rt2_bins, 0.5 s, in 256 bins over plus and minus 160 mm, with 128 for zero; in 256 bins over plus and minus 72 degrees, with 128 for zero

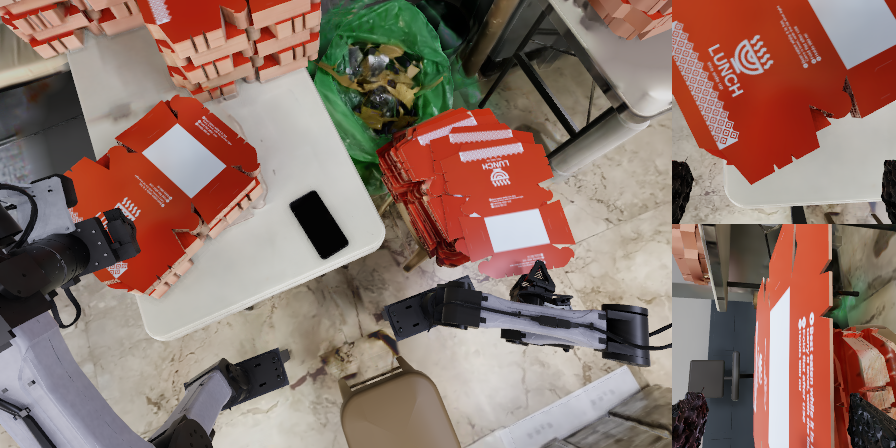R -9 -559 29, 74 -65 -19, -21 5 -98, 69. L 279 277 471, 49 1 -87, 0 -100 0, 94. Camera 42 -11 984, 25 -9 -96, -34 -94 0

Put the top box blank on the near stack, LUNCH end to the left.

0 129 129 129 127 128 128 65 128 128 128 128 128 128 0
